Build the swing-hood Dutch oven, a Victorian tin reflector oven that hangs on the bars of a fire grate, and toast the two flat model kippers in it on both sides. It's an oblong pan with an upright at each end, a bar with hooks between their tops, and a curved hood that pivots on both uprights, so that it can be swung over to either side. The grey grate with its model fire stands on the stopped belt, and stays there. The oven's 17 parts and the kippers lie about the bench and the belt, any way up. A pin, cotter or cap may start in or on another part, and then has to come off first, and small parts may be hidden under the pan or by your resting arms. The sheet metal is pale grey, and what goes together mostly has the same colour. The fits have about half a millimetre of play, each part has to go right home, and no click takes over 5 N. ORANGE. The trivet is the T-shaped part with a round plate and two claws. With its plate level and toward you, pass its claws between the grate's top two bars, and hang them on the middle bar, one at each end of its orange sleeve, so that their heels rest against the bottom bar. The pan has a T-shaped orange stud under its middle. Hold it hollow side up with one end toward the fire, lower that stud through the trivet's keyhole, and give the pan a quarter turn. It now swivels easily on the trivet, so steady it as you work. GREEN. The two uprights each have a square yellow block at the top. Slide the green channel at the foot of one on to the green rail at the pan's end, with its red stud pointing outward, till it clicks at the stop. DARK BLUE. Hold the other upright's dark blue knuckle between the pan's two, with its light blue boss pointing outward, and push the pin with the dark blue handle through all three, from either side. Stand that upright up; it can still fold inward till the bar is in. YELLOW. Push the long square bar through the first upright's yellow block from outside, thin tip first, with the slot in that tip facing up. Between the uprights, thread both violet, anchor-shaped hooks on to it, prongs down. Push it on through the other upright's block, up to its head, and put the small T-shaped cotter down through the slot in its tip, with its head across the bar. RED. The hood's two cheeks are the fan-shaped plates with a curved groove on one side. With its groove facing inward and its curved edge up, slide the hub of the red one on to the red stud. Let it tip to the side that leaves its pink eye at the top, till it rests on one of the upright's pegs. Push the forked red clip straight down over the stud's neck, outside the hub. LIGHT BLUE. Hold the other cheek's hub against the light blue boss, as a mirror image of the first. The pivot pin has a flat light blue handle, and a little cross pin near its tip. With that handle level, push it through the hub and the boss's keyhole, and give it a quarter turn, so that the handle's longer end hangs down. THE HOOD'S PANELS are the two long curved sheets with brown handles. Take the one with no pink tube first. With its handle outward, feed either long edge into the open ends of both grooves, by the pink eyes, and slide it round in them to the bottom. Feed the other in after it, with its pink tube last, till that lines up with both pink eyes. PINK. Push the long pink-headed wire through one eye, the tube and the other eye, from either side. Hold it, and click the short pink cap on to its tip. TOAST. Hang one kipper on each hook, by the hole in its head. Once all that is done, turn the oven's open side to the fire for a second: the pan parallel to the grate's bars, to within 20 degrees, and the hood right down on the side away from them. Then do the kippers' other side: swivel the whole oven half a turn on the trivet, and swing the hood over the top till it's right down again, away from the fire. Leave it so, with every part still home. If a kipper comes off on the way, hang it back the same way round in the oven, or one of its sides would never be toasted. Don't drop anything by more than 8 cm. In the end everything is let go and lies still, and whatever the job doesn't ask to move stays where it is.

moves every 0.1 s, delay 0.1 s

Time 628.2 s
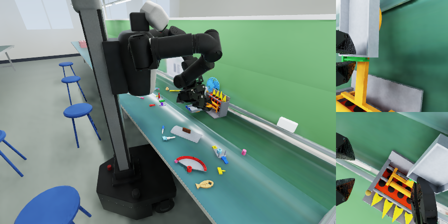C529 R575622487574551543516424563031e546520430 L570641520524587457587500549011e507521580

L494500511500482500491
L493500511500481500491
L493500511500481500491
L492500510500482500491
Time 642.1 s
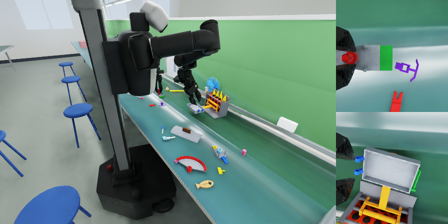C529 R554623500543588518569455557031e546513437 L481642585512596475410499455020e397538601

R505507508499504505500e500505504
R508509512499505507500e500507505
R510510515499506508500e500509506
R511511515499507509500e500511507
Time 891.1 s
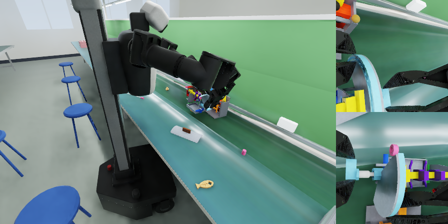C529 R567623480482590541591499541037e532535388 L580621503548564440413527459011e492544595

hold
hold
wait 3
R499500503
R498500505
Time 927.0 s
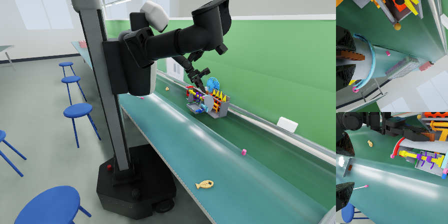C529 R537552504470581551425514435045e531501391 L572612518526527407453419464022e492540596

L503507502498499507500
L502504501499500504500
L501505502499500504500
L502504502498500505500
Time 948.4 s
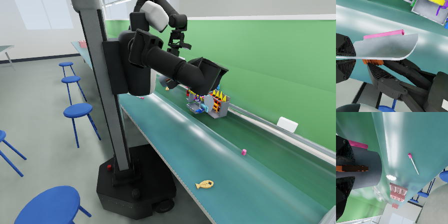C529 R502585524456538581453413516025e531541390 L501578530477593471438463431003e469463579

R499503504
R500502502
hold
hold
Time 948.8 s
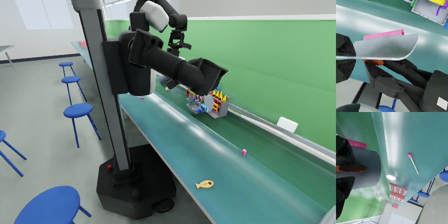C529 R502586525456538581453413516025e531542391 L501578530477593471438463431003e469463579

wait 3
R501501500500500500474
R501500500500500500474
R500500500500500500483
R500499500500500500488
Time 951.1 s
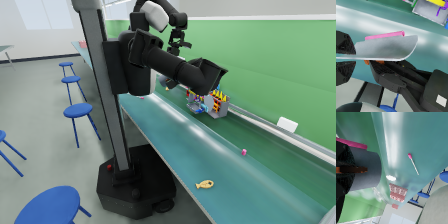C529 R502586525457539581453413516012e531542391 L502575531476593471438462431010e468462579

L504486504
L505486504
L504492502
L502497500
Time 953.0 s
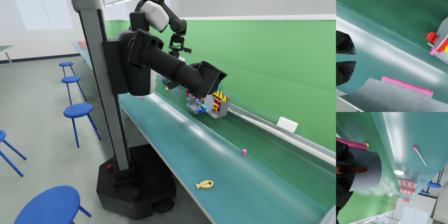C529 R508586525462528588474405519012e528544388 L505587556480596481451473417010e469468586

R569571464496541541490e466519473
R558579451494537533490e469513476
R533560459494524520490e479507485
R509528480497509508490e490503494
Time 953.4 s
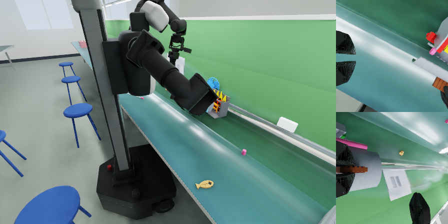C529 R534611511501520598534408519012e517551379 L505587556480596481451473417010e469468587

R499505497
hold
R498501501
R498501500
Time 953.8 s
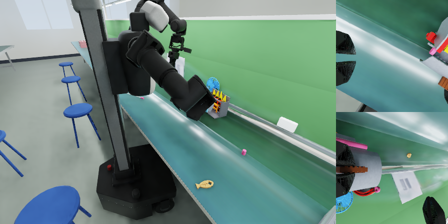C529 R535615508504522598539410518012e515551377 L505588556480596481451473417010e469468587

R498501500
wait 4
R500498501499500503490
R501497501497500505490
R503494501497500505490
R504492502498500505490
R504492502497500506490
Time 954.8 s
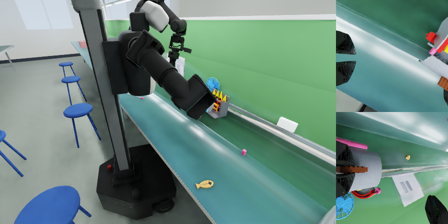C529 R535614509503525597546414522012e515551377 L505588556480596481451473417010e469468587

R504492502497500506490
R504492502498500505490
R503494501498500505490
R502495501
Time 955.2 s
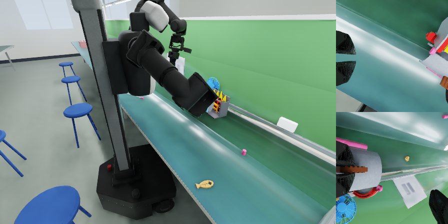C529 R537613509500530596553419525012e516549377 L505588556480596481451473417010e469468587

R501496500
R500498500
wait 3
R501498501
R501498501
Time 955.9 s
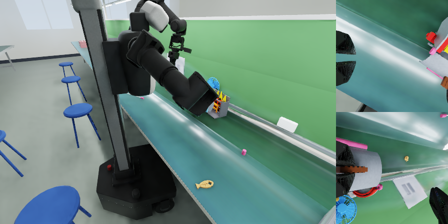C529 R537612509500530595555420525012e516549377 L505588556480596481451473417010e469468587

hold
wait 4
R500500499
R501500499499500501490
R501499500
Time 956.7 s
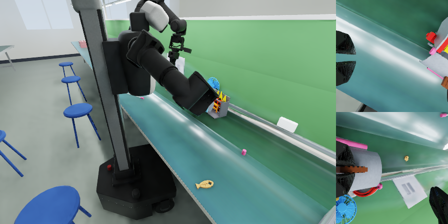C529 R537611509500530595555420526012e516549377 L505588556480596481451473417010e469468587

R501498501499500502490
R501499500
R502498500499500502490
hold
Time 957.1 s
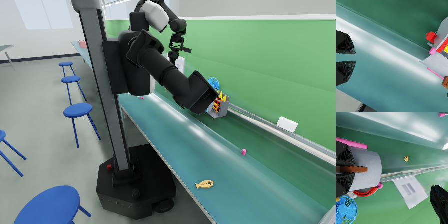C529 R537611509499532595557422527012e516548377 L505588556480596481451473417010e469468587

R501498501499500502490
R500499501498500503490
R501498501
R501498500499500502490
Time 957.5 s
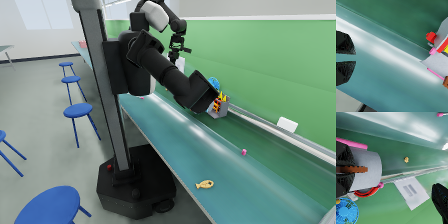C529 R538610510498533594559424528012e517548377 L505588556480596481451473417010e469468587

R501499500
R502499500499500502490
R501499500499500503490
R502498500
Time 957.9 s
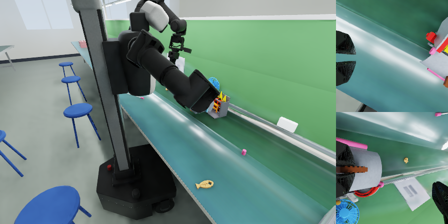C529 R538610510497534594561426529012e517547377 L505588556480596481451473417010e469468587

R501499500499500502490
R501499501498500503490
R502499501
R501498501499500502490
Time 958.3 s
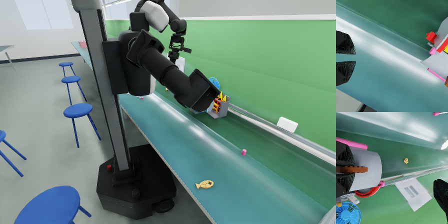C529 R539609510496536593564429530012e517547377 L505588556480596481451473417010e469468587

R501499501
R501499501499500502490
R501499501499499503490
hold
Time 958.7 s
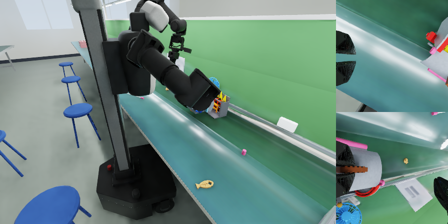C529 R539608510495537593566431531012e518547377 L505588556480596481451473417010e469468587

hold
hold
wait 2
R501499500499500502490
R502498501498500503490
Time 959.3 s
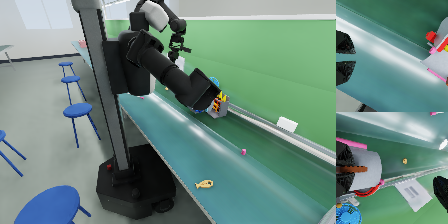C529 R539608510494537593567432531012e518547378 L505588556480596481451473417010e469468587

R503498501498501503490
R502498501498500503490
R501498501498500503490
R503498501499500503490
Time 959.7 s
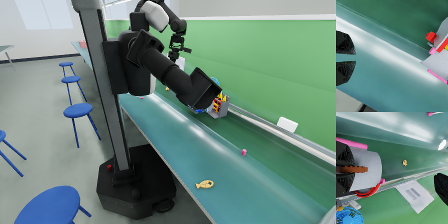C529 R540607511492539592570437533012e519546378 L505588556480596481451473417010e469468587

R502499501499500503490
R503499501498500503490
R503498501498500503490
R504498501499500503490
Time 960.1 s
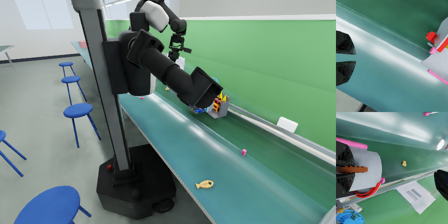C529 R541607511490541591573441534012e520546379 L505588556480596481451473417010e469468587

R503499501499500503490
R503499501498501503490
R502499500
hold
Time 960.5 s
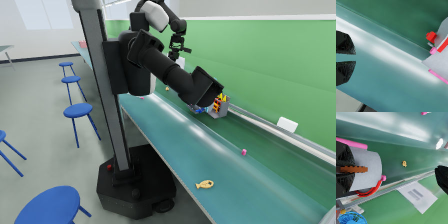C529 R542606512489542590576445535012e520546379 L505588556480596481451473417010e469468587

hold
hold
R500500500500500500514
hold
hold
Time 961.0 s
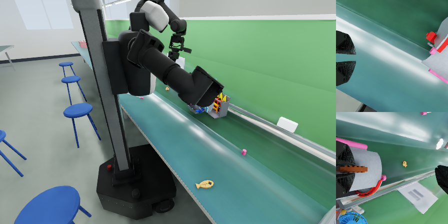C529 R542606512489542590576445535016e520545379 L505588556480596481451473417010e469468587

R500500500500500500495
R500500500500500500492
R500500500500500500493
hold
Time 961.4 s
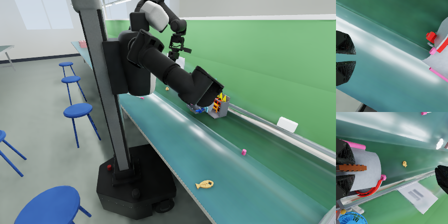C529 R542606512489542590576445535017e520545379 L505588556480596481451473417010e469468587

hold
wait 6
R502499501499500503500
R504497502497500506500
R508496504496500508500
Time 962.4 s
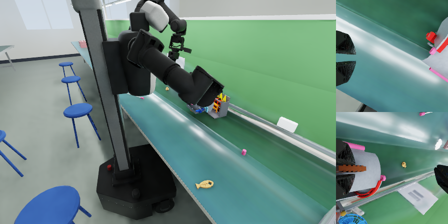C529 R542606512487543589577448536016e521545380 L505588556480596481451473417010e469468587

R510495505495500510500
R512495505495501510500
R512495505495501509500
R512496504495501510500
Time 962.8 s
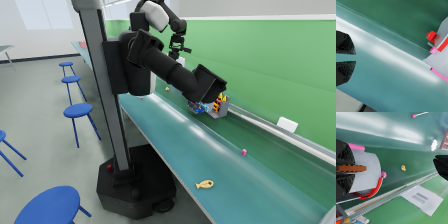C529 R545604513480547586584463539016e524545383 L505588556480596481451473417010e469468587

R512496504495500510500
R512497504495500510500
R512497505495501510500
R512498505495501509500
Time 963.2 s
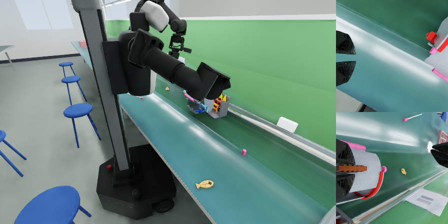C529 R548603515472549582589480542016e529544388 L505588556480596481451473417010e469468587

R512498505495500509500
R512499505495500510500
R512499505495501510500
R511500504495501510500
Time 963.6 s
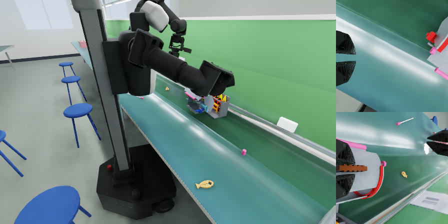C529 R552602516465551579590497542016e533544394 L505588556480596481451473417010e469468587

R511500504495501510500
R512501505495501510500
R511501505496500509500
R508501503497500506500
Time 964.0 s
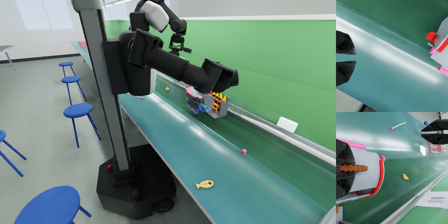C529 R555602518457550575590514542016e536544401 L505588556480596481451473417010e469468587

R507501502497501505500
R507501503497501507500
R507502503497500507500
R507502503497500506500
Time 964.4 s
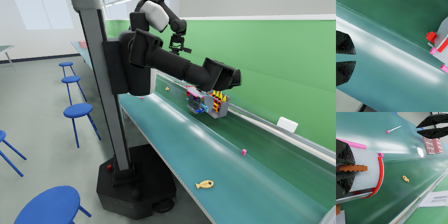C529 R557603519452549573588525541016e539544406 L505588556480596481451473417010e469468587

R507502503497501505500
R506502502497501505500
R505502501498500504500
R504502501499500503500
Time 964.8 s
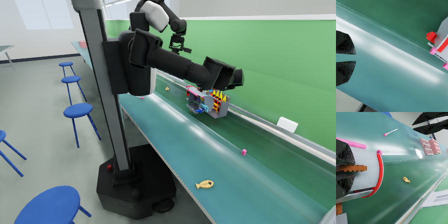C529 R559603520449548571586533540016e540544412 L505588556480596481451473417010e469468587

R503503501498500503500
R503504501497500504500
R504503502498501504500
R504503502498501504500
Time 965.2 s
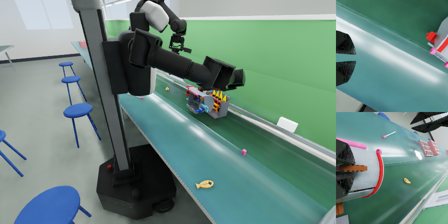C529 R561604520446547570584538539016e541544416 L505588556480596481451473417010e469468587

R504503501497500505500
R504503501497500505500
R504503502498501504500
R504503501498500504500
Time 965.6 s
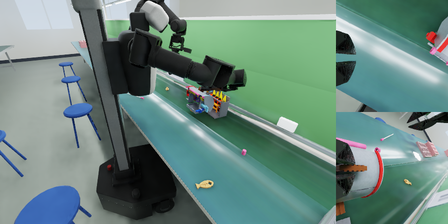C529 R562604521443545569581545537016e542545420 L505588556480596481451473417010e469468587

R503503501498500503500
R502503501
hold
hold
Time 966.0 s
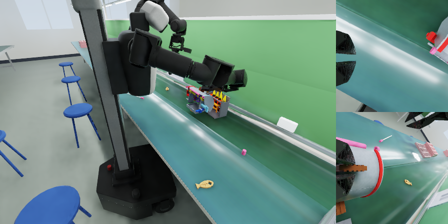C529 R563605521442544568580548537016e542545423 L505588556480596481451473417010e469468587

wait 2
R500501500500500500508
R500499500500500500508
R503496497500500500506
R506492493
R508490491
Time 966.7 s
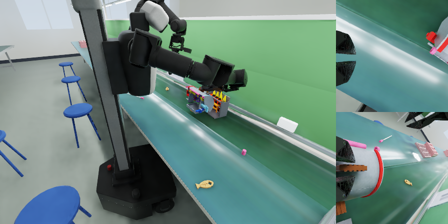C529 R563604521442544568580548537023e542545423 L505588556480596481451473417010e469468587

R508491492
R506489494
R506487494
R505485495
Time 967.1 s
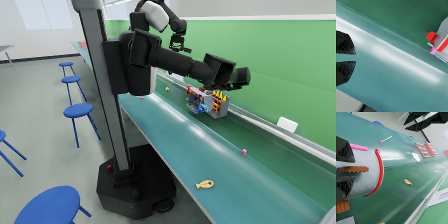C529 R566601518442545568580548536023e543543422 L505588556480596481451473417010e469468587

R503486496
R501491498
R500496499
R499498500
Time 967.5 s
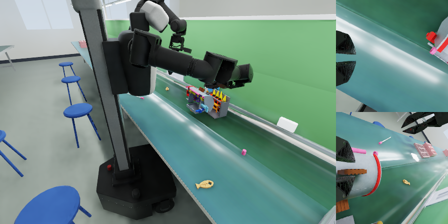C529 R567597516442545568580548536023e543541420 L505588556480596481451473417010e469468587

R499498500
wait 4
L499503501501500500500e502501499
L498511503502500501500e508504500
L494523505504499503500e517509500
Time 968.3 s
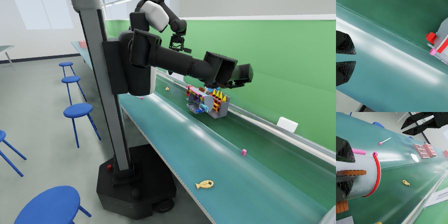C529 R567596516442544568580548537023e543541420 L505588557480596482451474417010e470469587

L490535508506499504500e524515501
L486544510507499505500e529521502
L479551512509498507500e534528502
L471556514511498508500e536534502
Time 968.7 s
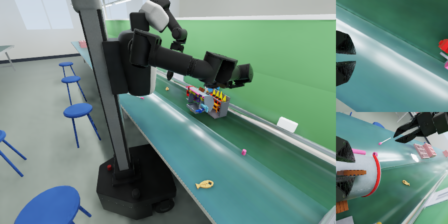C529 R567596516442544568580548537023e543541420 L502603560476597491454480414010e479476587

L464558515512499508500e536539501
L456557517513500509500e534544500
L447554518514501510500e532549499
L442549518515502511500e529553498
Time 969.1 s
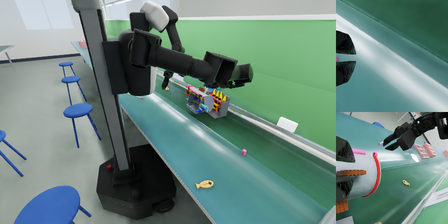C529 R567596516442544568580548537023e543541420 L488627568467594509456493410010e493491587

L438542518515503512500e524554497
L438534518515504511500e519554496
L439526518514505510500e513551496
L443518516512506510500e509547495
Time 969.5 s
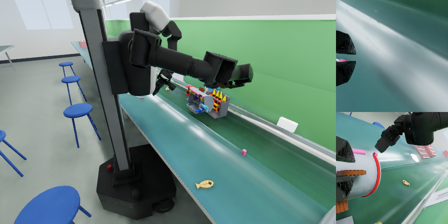C529 R567596516442544568580548537023e543541420 L466643577456584531452508412010e502512586

L449511514511506509500e505542495
L459507511509505508500e503535495
L469503507507504506500e501526496
L483502505504503503500e501515497
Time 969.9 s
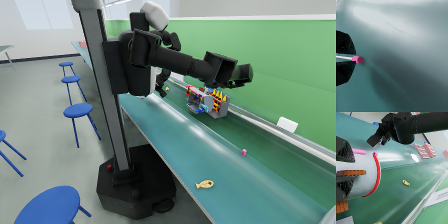C529 R567596516442544568580548537023e543541420 L447647582450573547445515418010e504527585

L492501501e501506498
L498500500
hold
hold
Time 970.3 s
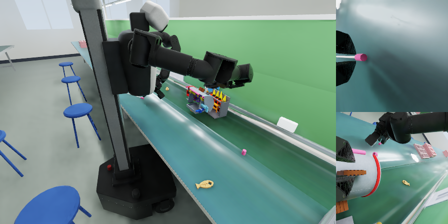C529 R567596516442544568580548537023e543541420 L444647583450571549443515419010e504531584

hold
L497503503500500501520
L494508506499500501520
L493510508499500501516
L492510508499499501506
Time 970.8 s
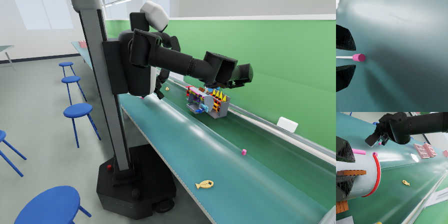C529 R567596516442544568580548537023e543541420 L443649584450571549442514420026e504532584

L495506505
L495505504
L495506504
L495505504
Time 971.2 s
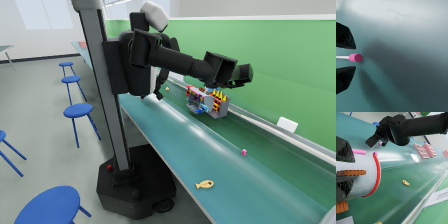C529 R567596516442544568580548537023e543541420 L441652586449571548443513419030e503534585

L497504503
L499502502500500500477
L499501501500500500477
L500500500500500500484
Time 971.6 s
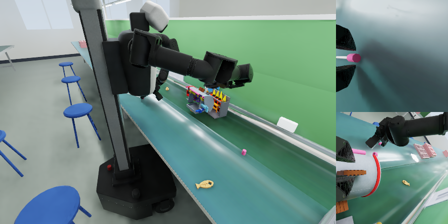C529 R567596516442544568580548537023e543541420 L440653587449571548442513419020e502536586

L500500500500500500493
L500500500500500500493
L500500500500500500493
L500494500
L500488500
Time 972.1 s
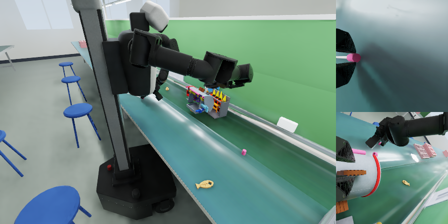C529 R567596516442544568580548537023e543541420 L440653587449571548442513419015e502535586

L500485500
L500489500
L500489501
L500486501
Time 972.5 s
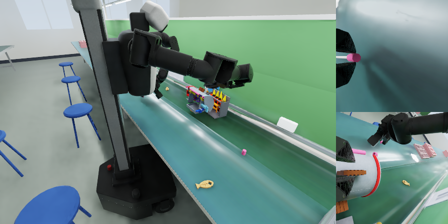C529 R567596516442544568580548537023e543541420 L440648587449571548442513419015e502531587

L500484500
L500489500
L500495501
L499498501
